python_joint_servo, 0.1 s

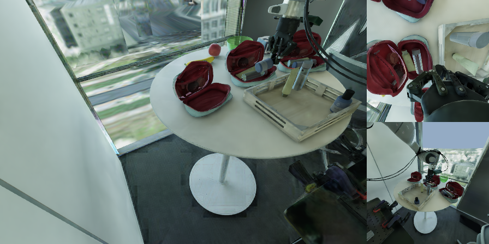R joints -11 35 -1 -93 12 121 -100, 653 -95 122, -6 19 -98, -99 13 9, 26. Camera 146 562 500, 67 -26 -70, -43 -90 -8
arm.servo_j([-0.189, 0.610, -0.019, -1.631, 0.212, 2.119, -1.737])
arm.gripper.move(0.026)

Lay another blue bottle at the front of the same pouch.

arm.servo_j([-0.270, 0.751, 0.045, -1.479, 0.304, 2.062, -1.844])
arm.gripper.move(0.000)
